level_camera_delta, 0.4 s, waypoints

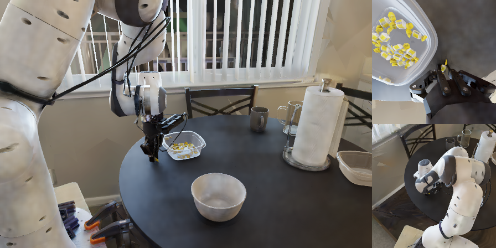R -130 522 880, 0 100 0, -44 0 -90, 21. Camera 541, 0 39 92, 100 0 0

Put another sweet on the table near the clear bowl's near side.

R498499497500500500479
